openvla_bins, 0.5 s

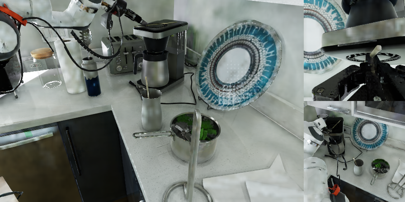R -39 -369 961, 78 30 55, -38 -47 80, 5. Camera 545, -2 -85 -52

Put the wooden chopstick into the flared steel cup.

126 131 89 163 146 183 0
